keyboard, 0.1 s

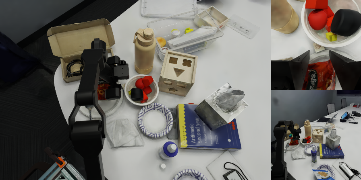R -69 690 362, 39 92 11, 5 10 -99, 43. Camera 761, 0 90 43, 100 0 0

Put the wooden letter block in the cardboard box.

> d1 f4
